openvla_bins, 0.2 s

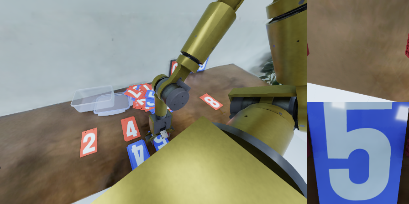R 36 203 558, 3 75 66, -92 28 -28, 82. L -607 272 367, 0 66 75, 81 -44 38, 83. Base. Head -35 48. Camera 557, 0 -66 -75

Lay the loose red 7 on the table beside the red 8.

130 127 127 129 128 126 255 128 128 128 128 128 128 255 128 128 128 128 128
